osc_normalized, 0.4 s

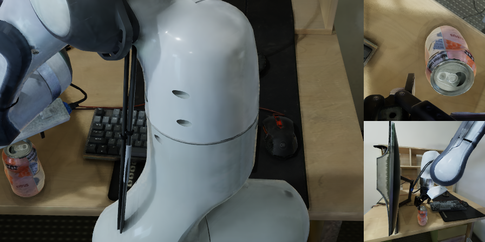R 344 349 139, 15 7 -99, -54 84 -2, 88. Camera -409 3 985, 70 4 -71, 5 -100 0

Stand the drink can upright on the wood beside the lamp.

[0.027, 0.013, -0.167, 0.000, 0.000, 0.000, -1.00]
